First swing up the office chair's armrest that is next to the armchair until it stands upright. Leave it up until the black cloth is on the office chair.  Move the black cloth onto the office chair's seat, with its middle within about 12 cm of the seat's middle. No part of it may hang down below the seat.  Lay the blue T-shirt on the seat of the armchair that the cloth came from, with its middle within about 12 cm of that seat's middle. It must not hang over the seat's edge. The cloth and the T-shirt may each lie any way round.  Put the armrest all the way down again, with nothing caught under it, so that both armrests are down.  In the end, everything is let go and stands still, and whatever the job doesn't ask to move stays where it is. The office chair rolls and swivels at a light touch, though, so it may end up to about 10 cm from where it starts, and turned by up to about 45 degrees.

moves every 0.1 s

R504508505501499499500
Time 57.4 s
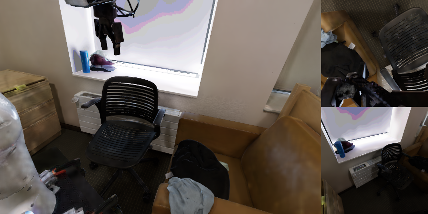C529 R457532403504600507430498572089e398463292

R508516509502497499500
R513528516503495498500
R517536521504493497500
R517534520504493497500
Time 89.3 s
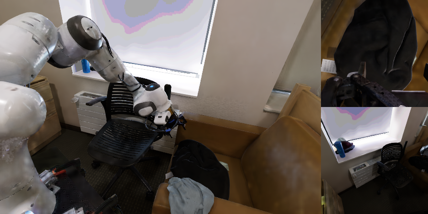C529 R540645434548587513583451525087e429523391

R510554448502523511500
R508547454500518509500
R505544458500515509500
R503542462499513509500
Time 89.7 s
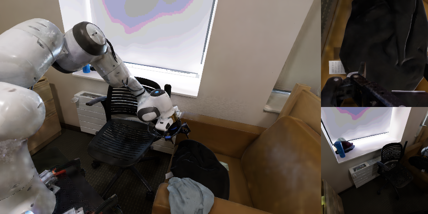C529 R543652427545589509589455506087e433526391

R501540463499512508500
R501538464499510508500
R500536466498508507500
R499535467497507507500
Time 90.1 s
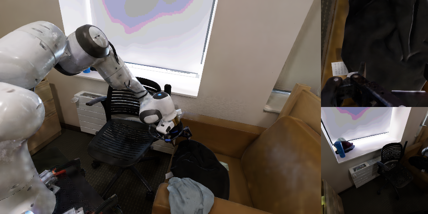C529 R545655424543590508590457496087e434528391

R498535467497507507500
R497535467497507507500
R498534466497507507500
R498533466497506507500
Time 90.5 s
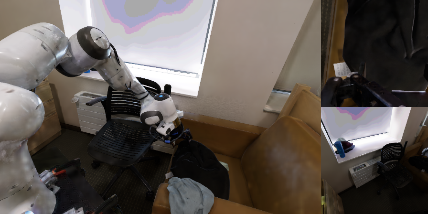C529 R545657423542591507591459490087e435529391

R498531468496504506500
R497529470496502506500
R495529472496502505500
R495528473496501505500
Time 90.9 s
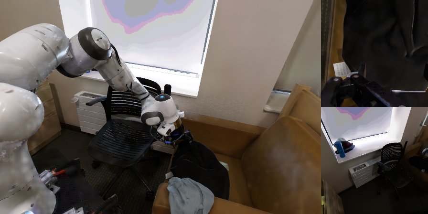C529 R546657422541591507591460489087e436530391

R494528473496501505500
R494528472496501505500
R495525475496501504500
R497517482497500503500
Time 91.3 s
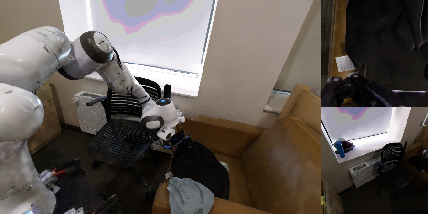C529 R545663416538592504592462488087e437532391

R498508492
hold
R499496505
R499496505
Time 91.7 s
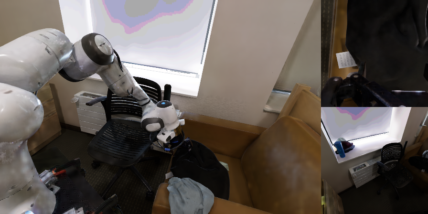C529 R545665415538593503592463489087e438534391

R499496503
R499497500
R499497499
R498497499
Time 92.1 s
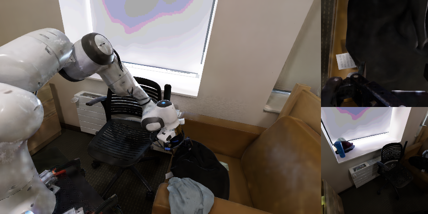C529 R545665415538593503592463489087e438534390

R498498499
R498499498
R498500497
R498500497
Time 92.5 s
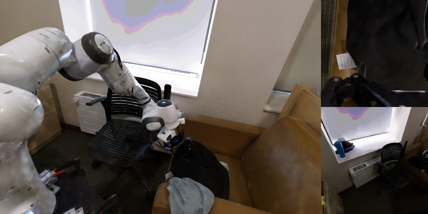C529 R545664415537593503592463489087e438533390

R498500498
hold
hold
hold
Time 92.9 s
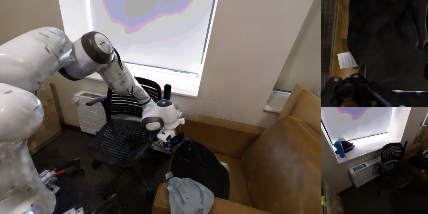C529 R545664415537593503593464489087e438533390

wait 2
R501513499
R501525498
R503539498
R508548498
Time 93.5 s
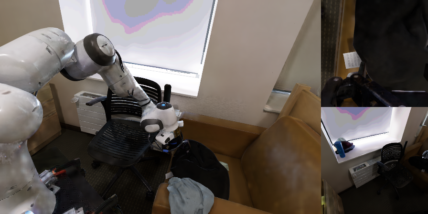C529 R542670414534594504594467489087e440534390

R512547498500500496500
R514551499499500495500
R515551500499500495500
R514547502500500495500
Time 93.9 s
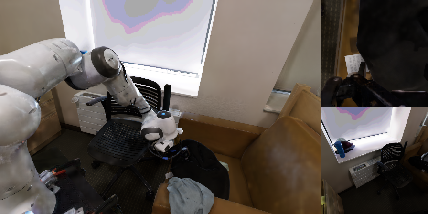C529 R542681413533594503594467490087e443543389

R514543503500501495500
R514538504501502495500
R513532504501502495500
R512528504501502495500e510533490
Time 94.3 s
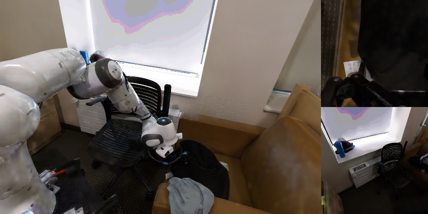C529 R543690413534594503594467489087e446552387

R511524503500502496500e510527491
R510522503500501496500
R510520502500501496500
R509520502500501496500
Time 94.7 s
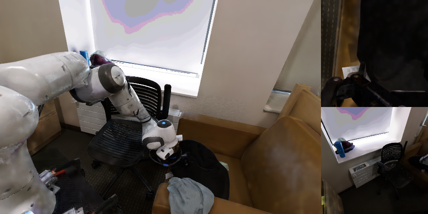C529 R544693414534594504594467489087e448555386

R508520501500501496500
R507521501499501496500
R507518500499501496500
R507515500499501496500e505518493
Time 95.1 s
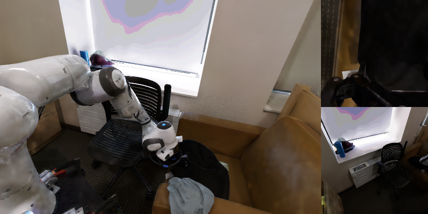C529 R545696415534594504594467489087e449557385

R507513499499501496500e505516494
R507511499499501496500
R506510499500501497500
R505510499500501497500
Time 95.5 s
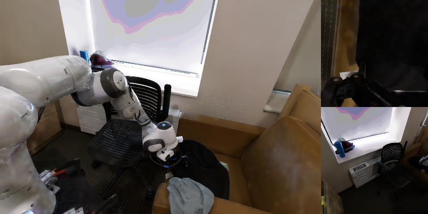C529 R546696415535594503593466489087e450558385

R504510499500501497500
R503508499
R502505500
R501503500
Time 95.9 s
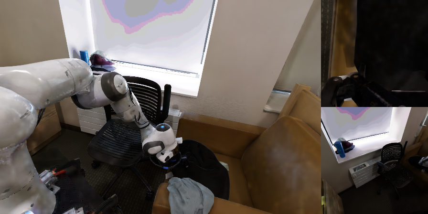C529 R546698414537593503592463488087e450560384

hold
hold
hold
hold
R500502499499499501460
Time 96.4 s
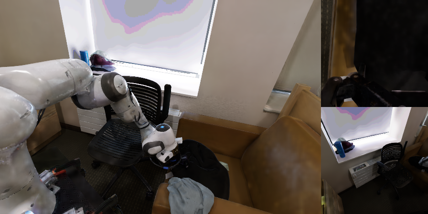C529 R547699415538593503592463488087e450561384

R500503499499499501460
R499505499499499501460
R493506497499499501460e503499499
R493511494499500502460
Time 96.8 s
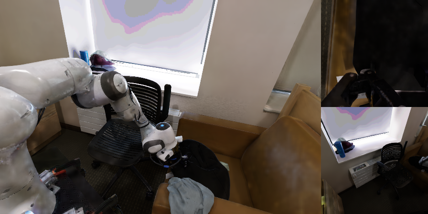C529 R547697416539592504592462489057e450560384

R494513492499501502460
R492513489499501502460e507500496
R493514488499501503460e509501496
R493514488499501503460
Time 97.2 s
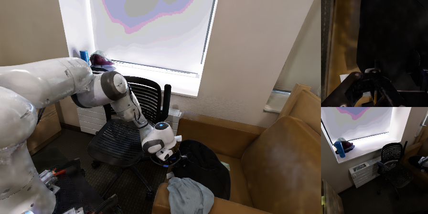C529 R547696417540592504591461489049e450560384

R493513488499501503460
R492505488499501503490
R492496488499501503490
R492488488499501504490
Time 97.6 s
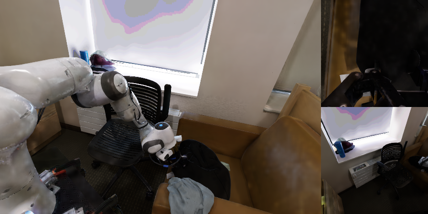C529 R547696417540592504591461488049e450559384

R492480488499501504490
R492470488499500503490
R493460490499500503490
R496449494498498503460
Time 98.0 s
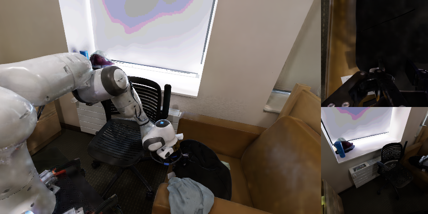C529 R548691416540592504591461486034e450554385

R497443498498498504462
R500435501498498504472
R500430503498499504478e492434505
R498425504498499505485
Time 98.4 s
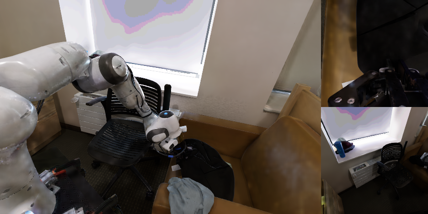C529 R553677419541591504591460488013e450543386

R493424503497500506486
R487422502497501508488
R483420502496502509489
R478418501495502510495
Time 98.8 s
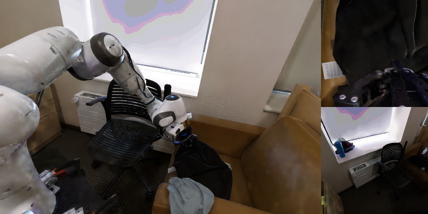C529 R557659423539592503592461491000e448532387

R474419499495503511500
R472421498494503511500
R471422497495503512500
R472424498495503512500
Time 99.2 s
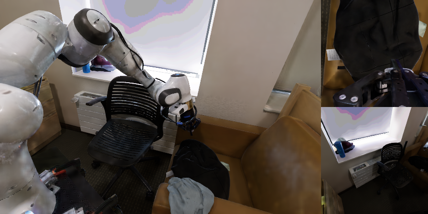C529 R556633427533594496594467493000e440517386

R472425498495503512500
R473432498496502512500
R475438500497502511500
R477459499499502509500
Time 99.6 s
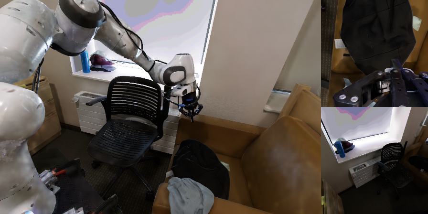C529 R554614428527596491596472494000e437508384

R479477497500502507500
R480491495500502506500
R481498494500502506500
R481498494500501506500
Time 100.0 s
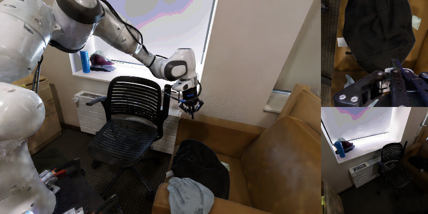C529 R553610428526596491596473493000e437505383

R482498495500501505500
R484497496501501504500
R487496497501501503500
R491496497
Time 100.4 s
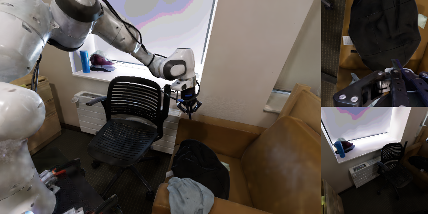C529 R549610428523597490597477493000e436504382

R495496497
R499498498
hold
R502501500
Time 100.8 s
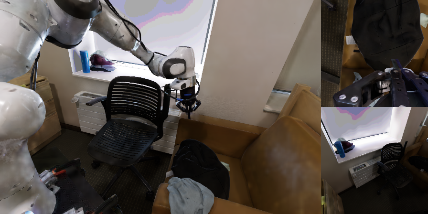C529 R548609427521597491597478491000e435502382

R502502501
R502501501
R502501501
R502501501
R502501501
R502501501
R502501501
R502515498500499498514
R502528495501500496511
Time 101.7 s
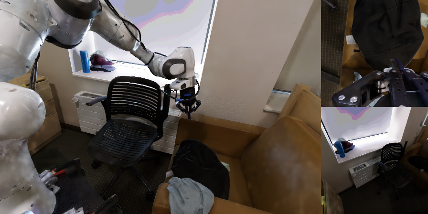C529 R548610427521597490597478492008e435503382

R503542493502500495526
R503550491503500494518
R503552492504500493516
R505551491505500493527
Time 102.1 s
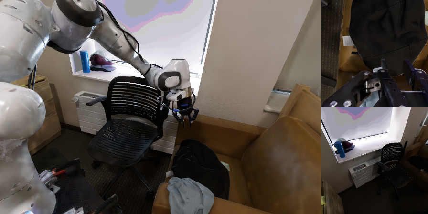C529 R547623424526596491596473492030e435507384

R506550491505501493519
R506549491505501493518
R507535493505501495509
R507536493505500495520
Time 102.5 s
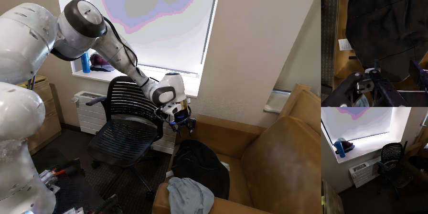C529 R547637421531595492594468491049e435514387

R507538493505500495520
R507543492505500494520
R507534493504501495514
R507537493504501495519
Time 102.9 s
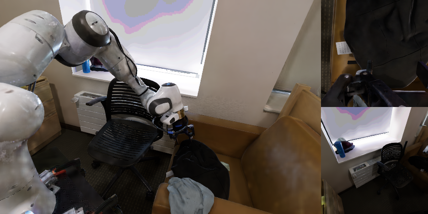C529 R546648418535593494593465490070e437520388

R508540494504501495513
R508545496505501495511
R510550496505500495508e523537500
R512552497504500495506
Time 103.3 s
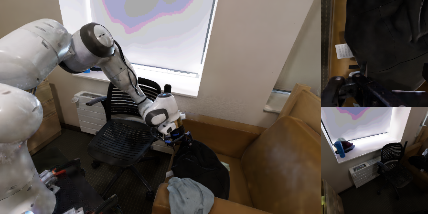C529 R546660416538592495592462489086e440527389

R513552498504501496500
R513552500504501497500
R513552502504501497500
R513550504504501497500
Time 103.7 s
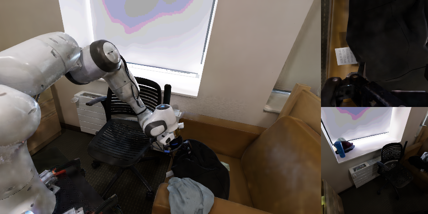C529 R546674415539592496592461490089e444538389

R513551504504502497500
R513548504504502497500
R512544504504503497500
R512539504504503497500
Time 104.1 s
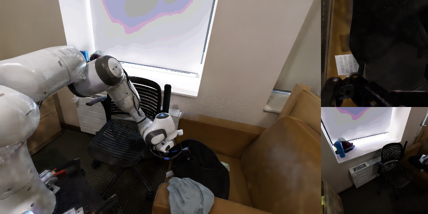C529 R547686415539592496591461491089e446550387

R511533503504503497500e514534488
R511527503504503498500e514528488
R511522502504502498500
R511516502504502498500
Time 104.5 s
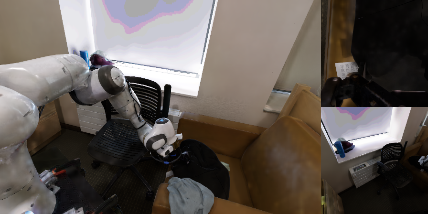C529 R547693415540592496591460490089e448557386

R510514502504502498500
R508514502504502498500
R507514502503502498500
R507515501503502498500
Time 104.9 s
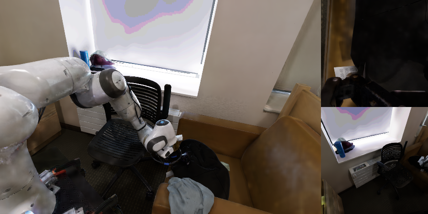C529 R548696416540592497591460490089e449559385

R507515500503502498500e512513491
R508512499503502498500e512510492
R508509499503502498500
R508506499503502499500
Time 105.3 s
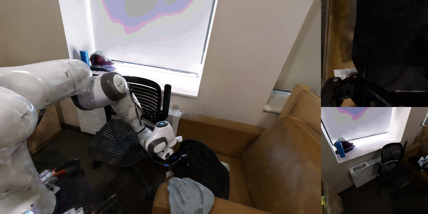C529 R548698416540592496591460490089e450561384

R506505500503502499500
R505505501503502499500
R504505500503502499500
R505505500503502499500
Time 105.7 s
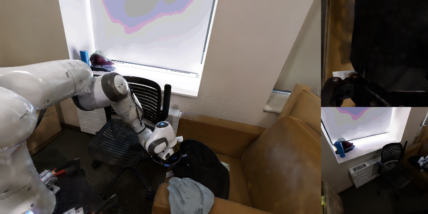C529 R549698416540591497591460489089e451561383

R504504499
R503502499
R503501499
R502500499
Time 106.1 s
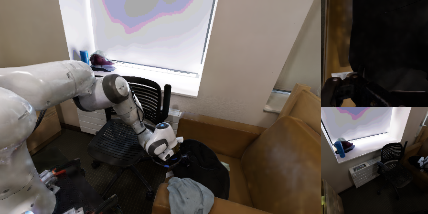C529 R549699416541591498591460487089e452562382

R502500499
hold
hold
R501500499500500500460
R501501499500500500460
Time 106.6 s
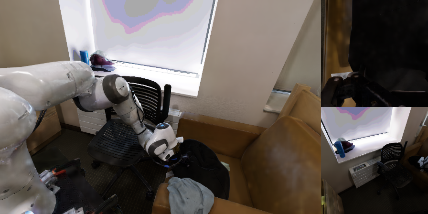C529 R550699416541591499590459487082e452562382

R501502499500500500460
R500505497499500500460
R499507494499500500460
R498511492498500500460
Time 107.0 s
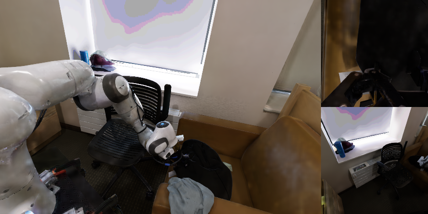C529 R550697418542591500590459487050e452561383

R497512490498500501460
R497513490498500501460e505505496
R497512490498500501460e505505496
R497512490
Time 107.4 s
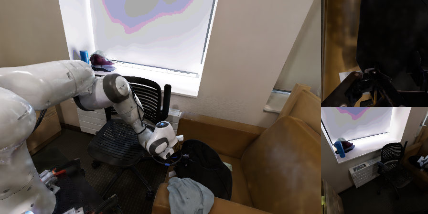C529 R550697419542591499590458487050e452561382

R496512490
R496512490
R496511490
R496511490
R496511490
R496511490
R496511490
R496511490
R496511490
R496511490
R496511490
R497511491
R497510492
R497509492
R498508493
R498507494
R499506495
R499505496
R499504496
R499505496
R499505496
R499505496e506499497
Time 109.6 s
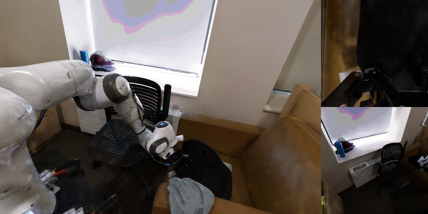C529 R551697419542591499590458487050e452561382

R499505496e506499497
R499505496
R498505496
R497505496
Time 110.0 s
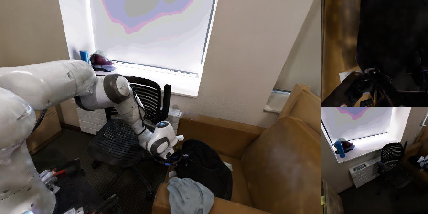C529 R551697419542591499590458487050e453561382

R497505496
R497505496
R497505496
R497505496
R497505496
R497505496
R498504497
R498504497
R499503498
R499503498
R499502499
R500502499
R500501500
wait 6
R499501500
R499501500
R498501500
R498502500
R498502500
R498502500e505496498
R498502500
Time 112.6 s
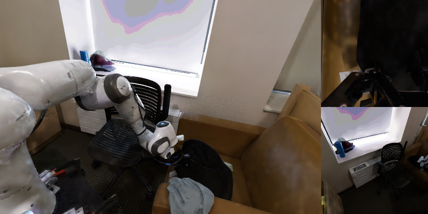C529 R552697419543590499590458487050e454561382

R498501500
R498501500
R497501500
R497501500
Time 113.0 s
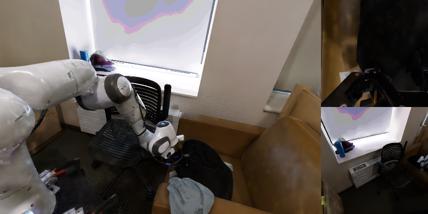C529 R552697419543591499590458487049e454560382

R497501500
R497500500
R497500500
R497499500
R497498499
R497497500
R497497499
R497496499
R497495499
R497495499
R497494499
R496494499
R496495499
R496495499
R496495499
R496495499
R496495499
R496495499
R496495499
R496495499
R496495499
R496495499
R496495499
R495495499
R495492499
R495489499
R495485499
R495483499
R495481499
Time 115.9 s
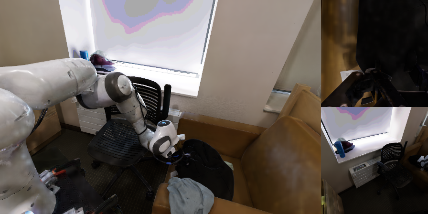C529 R553695419543590499589458485045e455559382

R493480499498499502460
R491482497498499502460
R490483495497499503467
R489481495497499503472
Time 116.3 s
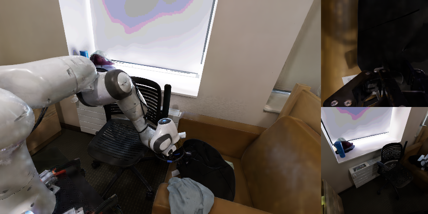C529 R554692420543590500589457485027e455557382

R489479495498499503473
R489477495498499503473
R488476495498499503490
R488479496498499503490
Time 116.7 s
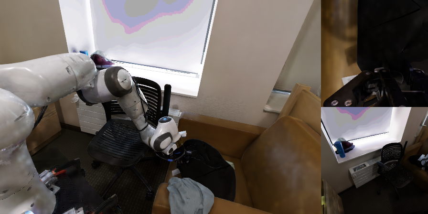C529 R554690420543590499589457486027e455554383

R487482496498499503490
R487486496498499502490
R487487496498499502490
R487488497498499502490
